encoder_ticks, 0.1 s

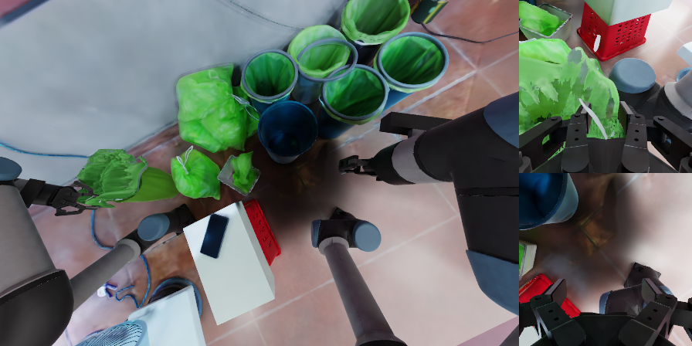R joints -232 -121 93 -62 -90 14, 221 -332 488, 0 0 -100, -20 -98 0, 85. L joints -92 -109 106 -47 -113 141, 121 618 366, -23 -67 -71, -97 15 18, 32. Camera 164 -107 895, 14 11 -98, 1 -99 -11
-595,671,3102,1345,1023,2209,85,999,809,3256,1511,767,3650,32

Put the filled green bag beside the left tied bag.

-595,671,3102,1345,1023,2209,85,999,808,3261,1506,767,3649,0
